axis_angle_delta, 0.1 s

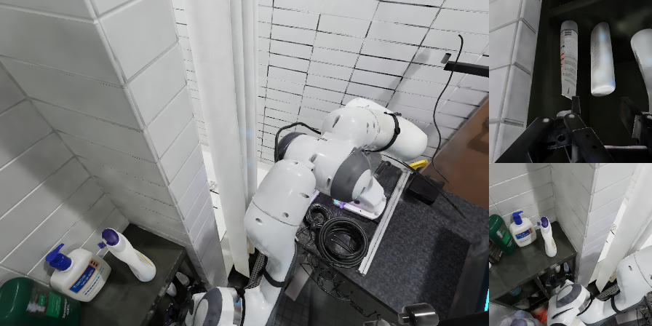R 246 688 -1, 74 -13 -66, 16 99 -2, 42. Camera -18 690 838, 40 -50 -76, -78 -62 0

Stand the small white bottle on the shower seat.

position: 4.3 1.7 -2.9; rotation: 0.44 -0.78 -0.44 1.3; gripper: 4.2
